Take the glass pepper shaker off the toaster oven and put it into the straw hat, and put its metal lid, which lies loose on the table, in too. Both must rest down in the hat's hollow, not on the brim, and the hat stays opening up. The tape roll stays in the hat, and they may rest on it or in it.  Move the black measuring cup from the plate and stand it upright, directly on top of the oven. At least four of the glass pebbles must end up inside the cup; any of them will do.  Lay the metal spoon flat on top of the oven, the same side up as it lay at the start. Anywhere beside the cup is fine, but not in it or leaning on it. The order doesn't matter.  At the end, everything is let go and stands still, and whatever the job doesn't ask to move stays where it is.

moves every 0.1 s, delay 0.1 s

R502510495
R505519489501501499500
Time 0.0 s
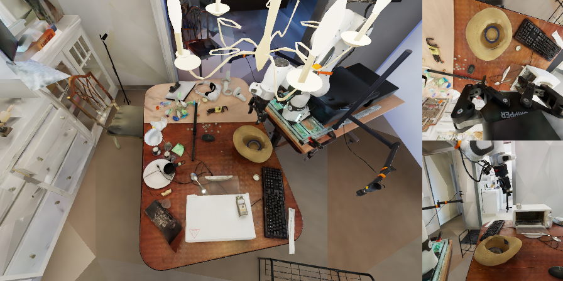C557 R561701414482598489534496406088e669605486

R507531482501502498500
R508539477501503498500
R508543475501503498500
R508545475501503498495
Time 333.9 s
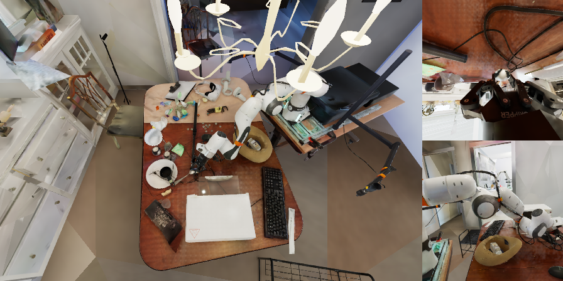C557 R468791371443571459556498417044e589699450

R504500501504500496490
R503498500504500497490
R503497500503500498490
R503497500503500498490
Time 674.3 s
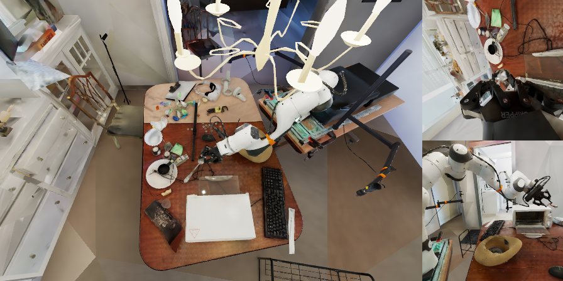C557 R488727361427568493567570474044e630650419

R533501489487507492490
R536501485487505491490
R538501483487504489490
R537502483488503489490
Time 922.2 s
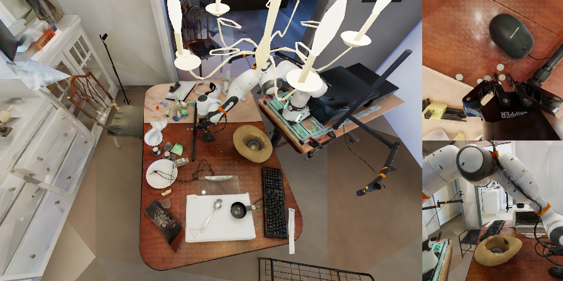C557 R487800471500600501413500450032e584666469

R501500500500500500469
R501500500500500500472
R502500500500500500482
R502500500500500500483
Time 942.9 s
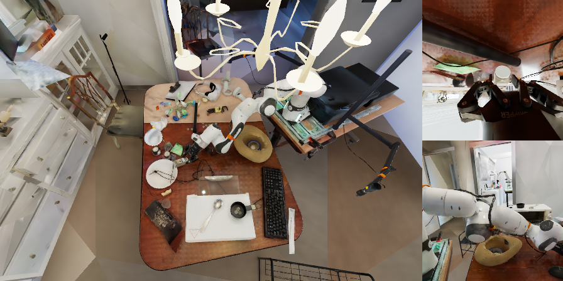C557 R452792393433561458554501416058e591718460

hold
R500499499500500500460
R500499499500500500460
R500499499500500500460
R500499500500500500460
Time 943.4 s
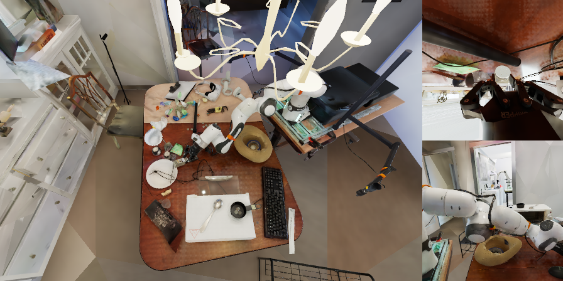C557 R452792393433561458554501416040e591718460

R500499500500500500461
R500499500500500500461
R500499500500500500461
hold
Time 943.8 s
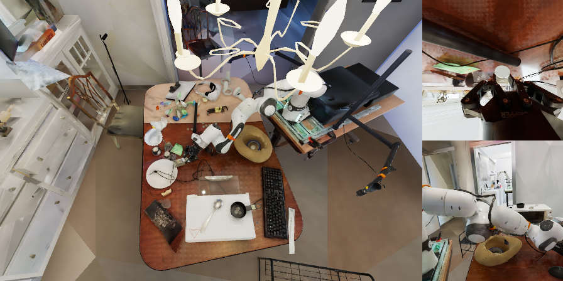C557 R452792393432561458554502416039e591718460

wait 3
R502496500
R503492501499501499490
R506491502500502498490
R509491502500503497490
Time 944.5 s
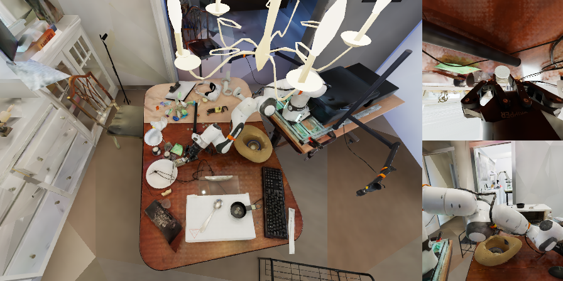C557 R452792394432561459553502415039e590716461

R508492501500502497490
R510493500499503497490
R512494498499503497490
R512496496500502496490
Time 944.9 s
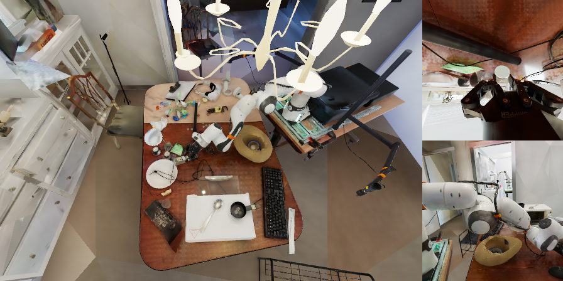C557 R453791397431562463548501412039e587708462

R512497493501501495490
R510497492501500495490
R509497491501499495490
R509499491502499494490
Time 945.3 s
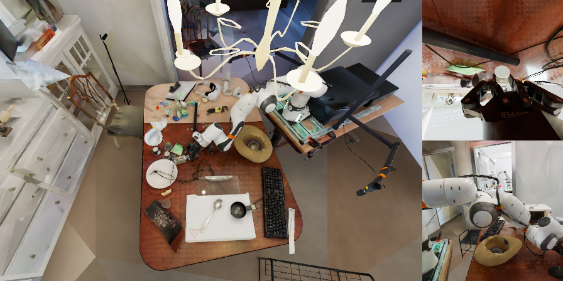C557 R454791397432564465547501412039e586704461

R508500490502499494490
R508500490502499494490
R508500489502499494490
R508500489502499494490
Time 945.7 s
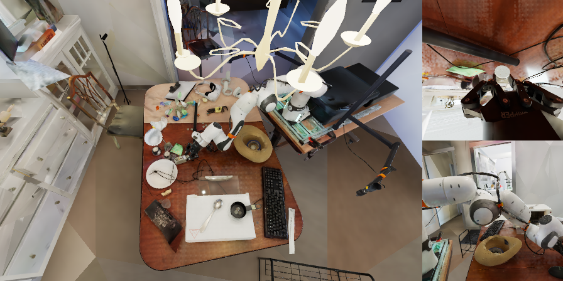C557 R454791398435568467546501411039e586702461

R508500489502499495490
R508500489502499495490
R508500488502499495490
R507499488501499496490
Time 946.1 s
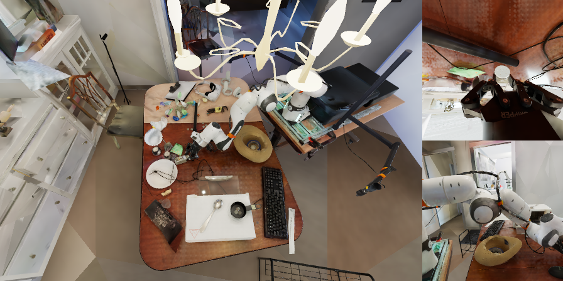C557 R454792398437571468545501411039e585701460

R507498488500498497490
R506498488500498497490
R506498488
R506498489
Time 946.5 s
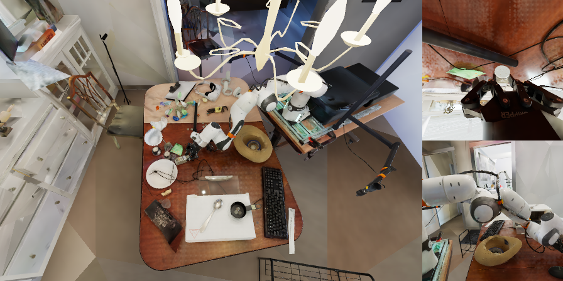C557 R455792398439573469545500411039e585700460

R505498491
R503499495
hold
hold
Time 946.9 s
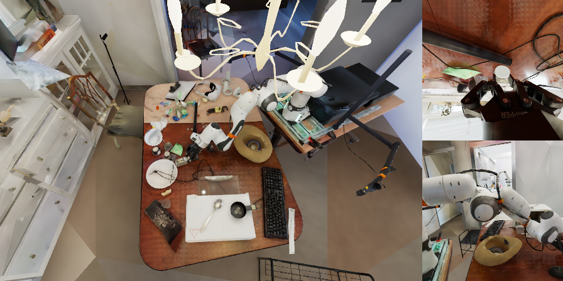C557 R456792395440573468546499411039e585699459

R499501503
R499500503
R499500502
hold
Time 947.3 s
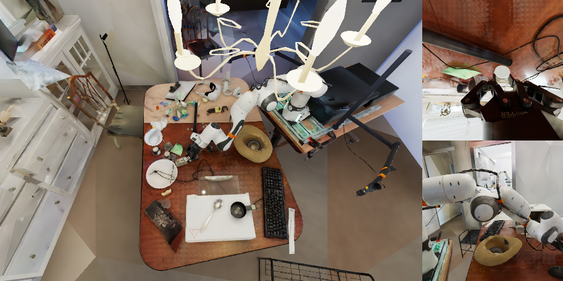C557 R456792395440574468547500412039e585699459

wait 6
R500501500501501499490
hold
R499501500502502499490
R498500500502503499490
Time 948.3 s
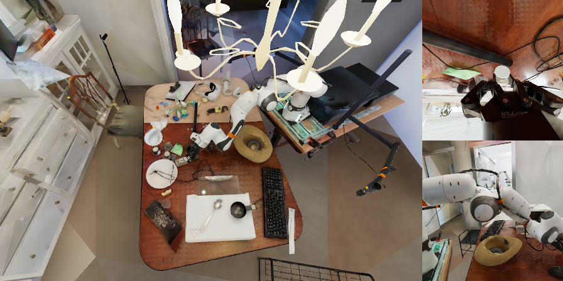C557 R456792395441574468547499412039e585699460

R497500499502503498490
R495499498501503499490
R493498497
R491498498
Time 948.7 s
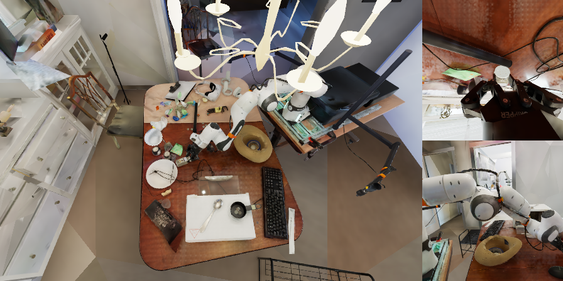C557 R457792395442576470546500411039e586698459

R490499497
R490501497
R490502496499503502490
R490504495499503502490
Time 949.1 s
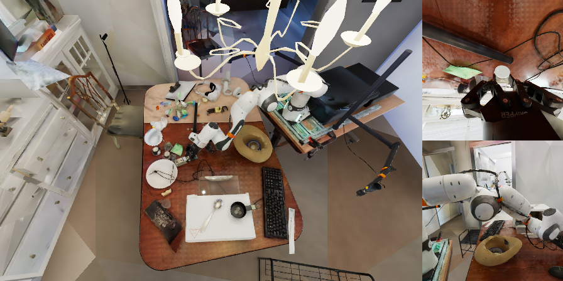C557 R455791395443577471546500411039e586699458

R490504495499502502490
R491504496499502502490
R493503496499502503490
R494502497499501503490
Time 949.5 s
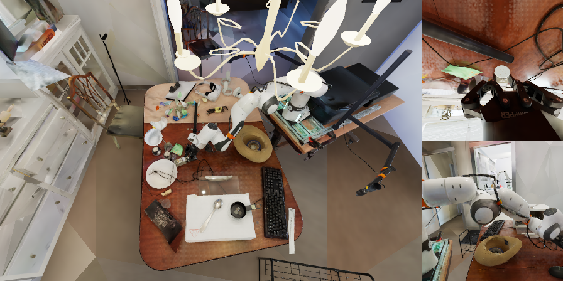C557 R454792395443577472545500411039e587703457

R494501497499501503490
R495501498499501502490
R494499498499501503490
R493494499499501503490
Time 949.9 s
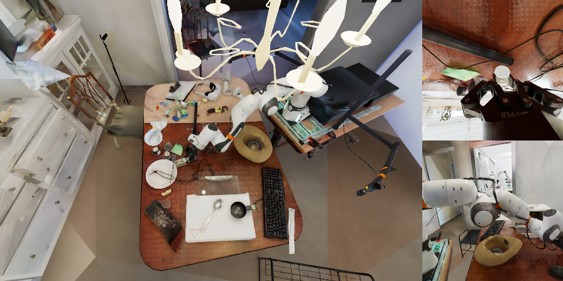C557 R454793394443577472545501410039e588706457

R494494500
R495494501
R496494501
R496494501
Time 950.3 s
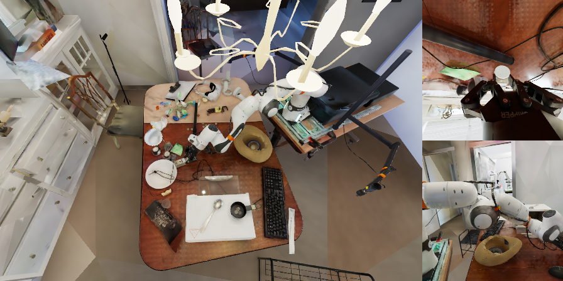C557 R453793394441576472544501410040e589709457

R497494501
R498495500
R499496500
R500498500
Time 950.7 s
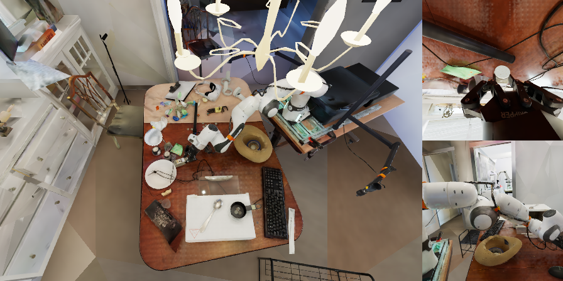C557 R453793394441575472544501410040e589709457

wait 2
R503489501
R507479503500498500490
R513463503501491500490
R519451504502484499490
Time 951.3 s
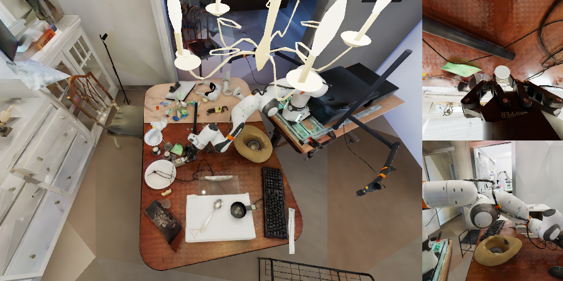C557 R452790394440574471544501410039e588705458

R533449507504477498490
R548451508504473498490
R562464507505472498490
R576480505505472498490
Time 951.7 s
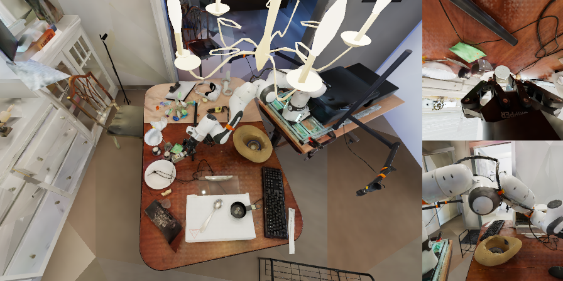C557 R453774397443574464557504418039e583686466

R578493501504475497490
R576492501503475499490
R570486503503475501490
R561480505503477502490
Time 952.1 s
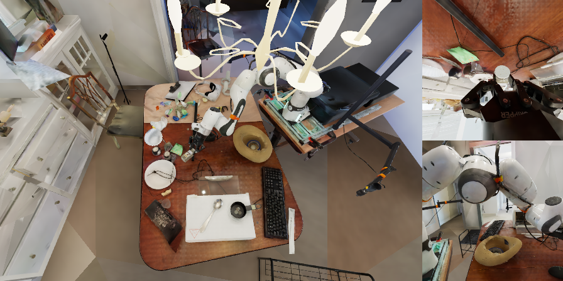C557 R469773400455577456574504433039e582672480

R559476506502478502490
R560475507502477502490
R556476505503478502490
R557476506503477503490
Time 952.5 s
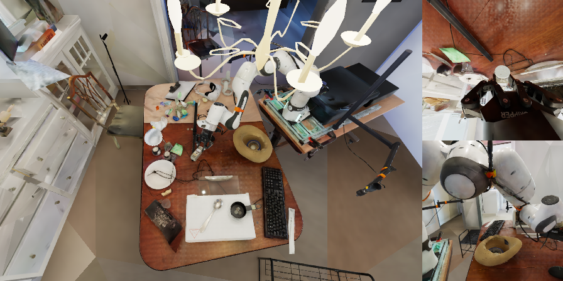C557 R483770403464578449585505448039e584665493

R557475507503477503490
R553475506503478503490
R553474507503478503490
R553473508503477504490
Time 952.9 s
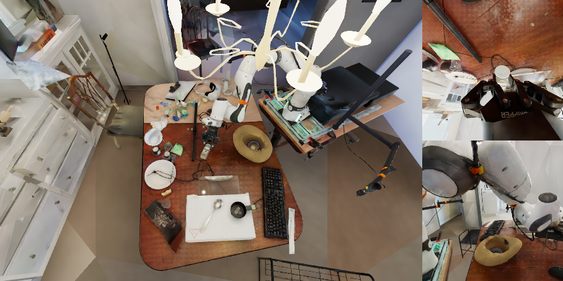C557 R498767406476579444594506467039e588660507

R548473507503479504490
R549472508502478505490
R549472509503478505490
R546473508502479505490e523480528
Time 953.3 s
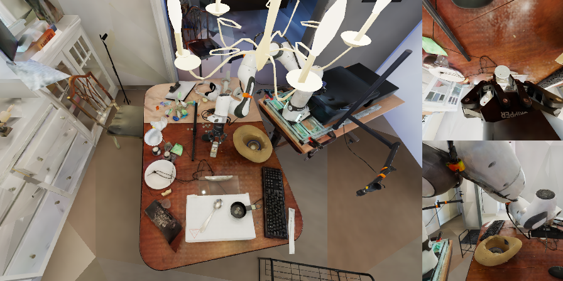C557 R510764408485580442598506483039e592658515

R546473509502479506490
R547472510503478506490
R543473509503479505490
R544472510503479505490
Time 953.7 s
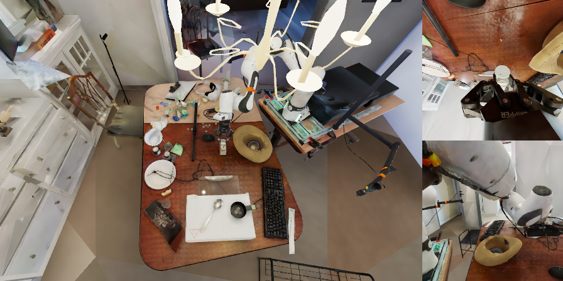C557 R525760412497581442600506504039e597655524

R544472511502479506490
R541473510502480506490
R542475511502479506490
R543476512502479506490
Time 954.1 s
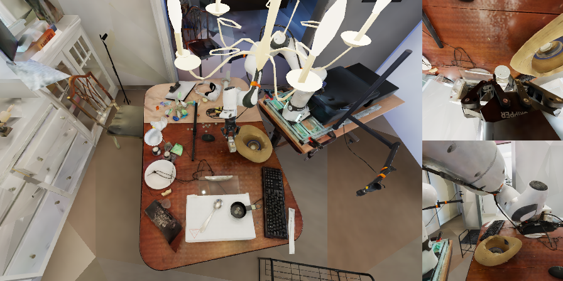C557 R537757414507582444598506520039e602653530

R539478511502480507490
R539481513502480507490
R540485515502479507490
R537487514502480507490
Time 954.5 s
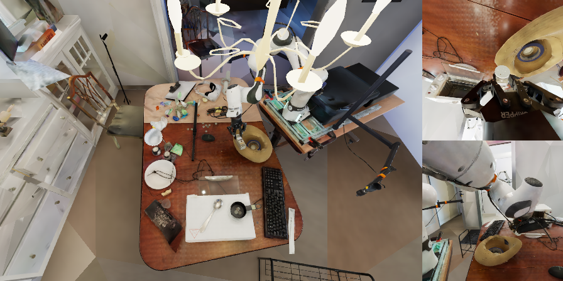C557 R550754418517583447592505538039e607651535

R537492515502479507490
R537495516502478508490
R533497515501480508490
R532501515501479508490
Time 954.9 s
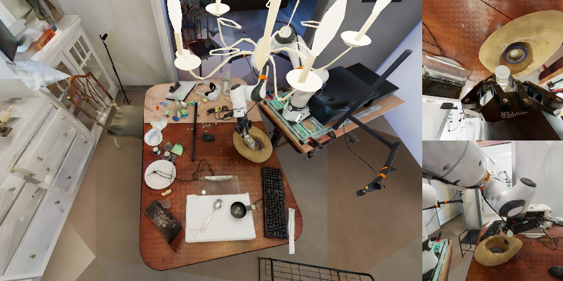C557 R564755422527584452584504555039e611650538

R532505516501479508490e513488504
R528506514501480508490e511489502
R521515512501484508490
R515526511501488508490
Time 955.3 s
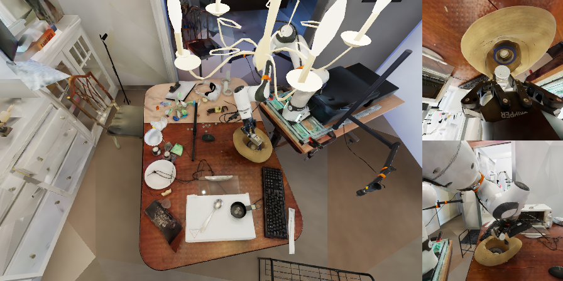C557 R576760426534585459572504570039e613650540

R510530510500490507490
R502533504499493507490
R495530498498495507490
R491525493497496508490
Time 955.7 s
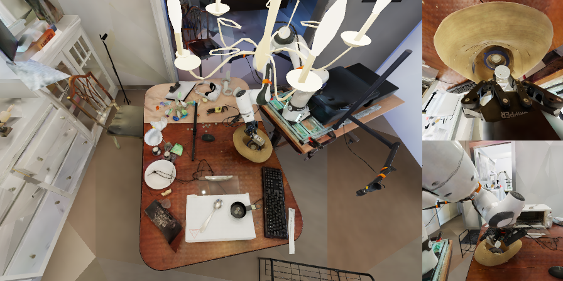C557 R582770431537586463568502573039e612651539

R488520491497496507490
R486514490496497507490
R485507489496497507490
R485505489496497507490e493505495
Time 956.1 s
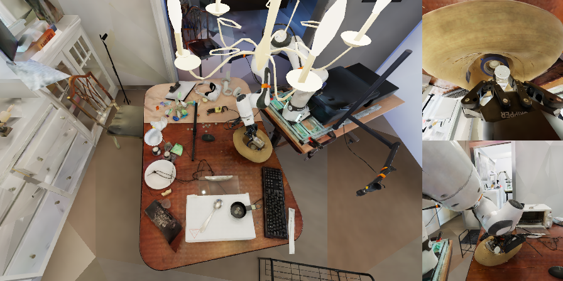C557 R583779432536586465567502574039e608653537

R486504489496497507490
R486504489496497506490
R487504489496497506490
R487504489495497506490
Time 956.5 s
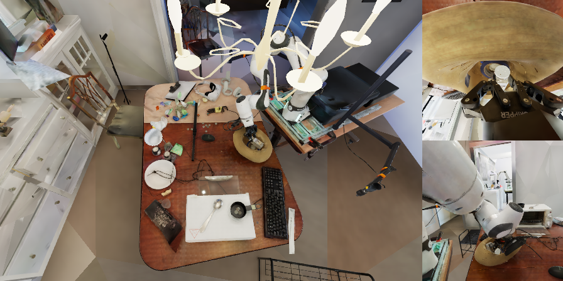C557 R582781432536586465567502574039e606654536

R487504489495497507490
R487502489495497507490
R487499489496497506490
R488497490496497506490
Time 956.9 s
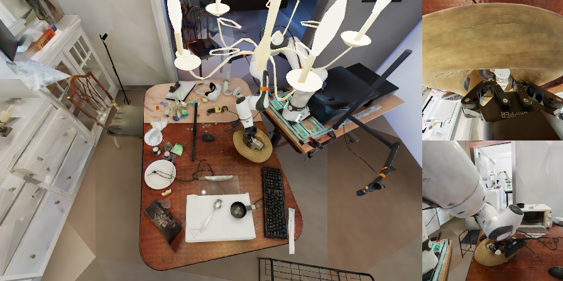C557 R582783431536586464568503574039e605655535

R488496490496497506490
R489496490496497506490
R489496490496497506490
R490496491497497505490
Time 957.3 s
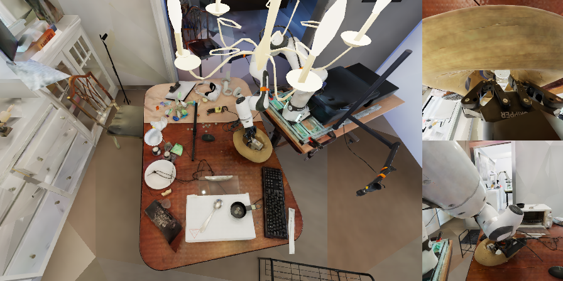C557 R581784431535586464567504574039e605656535

R493496493497498503490
R496497495
R498497497
R499497499
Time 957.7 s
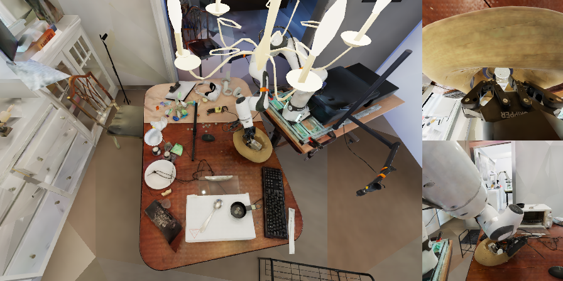C557 R579783429533587462565509576039e605657535

R500498500
R501498501
R501499502
R501499502
R501499502
R502499502
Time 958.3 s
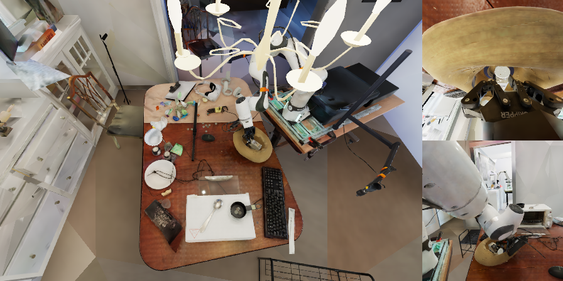C557 R579783428532587462565509575039e605657535

R502499501
R503500501
R503500500
R503500500
R503500500
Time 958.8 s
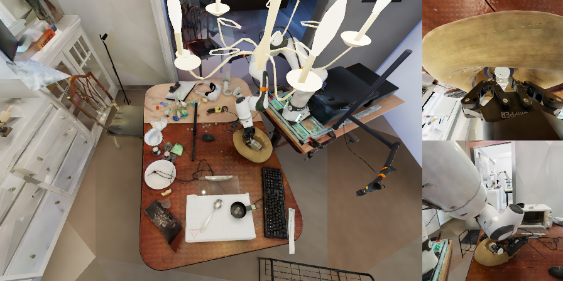C557 R579783429532587461565509575039e605657536

hold
hold
hold
hold
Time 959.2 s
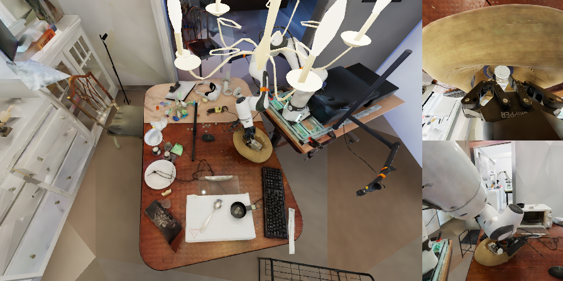C557 R579783429532586462565509575039e605657536

hold
R499500500501500500515
R499500500501500500515
R499500500501500500515
R499500501501500500508
